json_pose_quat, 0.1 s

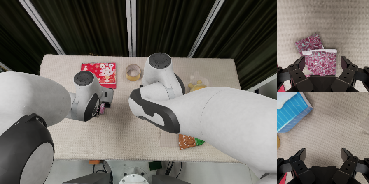R 456 -68 129, 0 0 -100, -94 -34 0, 76. L 435 184 28, 0 -1 -100, -100 5 0, 76. Camera 168 10 878, 39 -3 -92, 3 -100 5
{"right": {"position": [0.456, -0.068, 0.129], "rotation": [0.002, 0.818, -0.576, 0.000], "gripper": 0.076}, "left": {"position": [0.435, 0.184, 0.028], "rotation": [0.003, 0.690, -0.724, 0.001], "gripper": 0.076}}

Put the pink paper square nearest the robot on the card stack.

{"right": {"rotation": [0.001, 0.818, -0.575, -0.001]}, "left": {"position": [0.436, 0.183, 0.021]}}
